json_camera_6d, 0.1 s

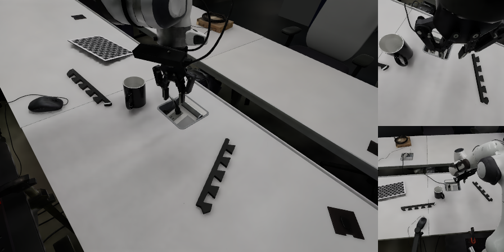R -48 -85 648, -5 81 58, 88 32 -36, 50. Camera 552, 10 -70 -71
{"arm": {"position": [-0.048, -0.085, 0.648], "rotation": [0.476, -0.493, 0.728, 0.878, 0.316, -0.360], "gripper": 0.050}}

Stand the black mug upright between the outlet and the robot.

{"arm": {"position": [-0.079, -0.110, 0.656], "rotation": [0.498, -0.531, 0.686, 0.865, 0.358, -0.351], "gripper": 0.050}}
